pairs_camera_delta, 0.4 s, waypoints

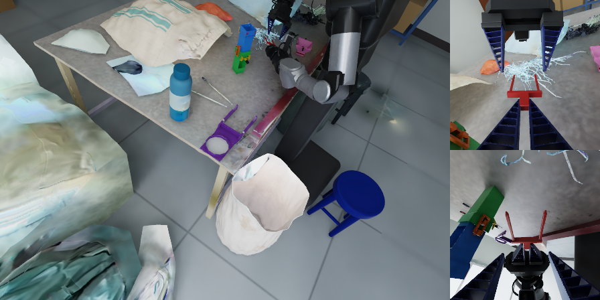R 260 -601 1311, -34 92 22, 89 23 39, 68. L 248 -542 1306, -9 -74 67, 89 23 38, 14. Camera 868, 17 -56 -81

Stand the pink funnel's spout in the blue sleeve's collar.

R: position x=+6 y=-20 z=-5 rotation rx=+0.5 ry=-0.1 rz=-0.1 grip=+1 | L: position x=+0 y=+0 z=+0 rotation rx=+0.0 ry=+0.0 rz=-0.1 grip=-14
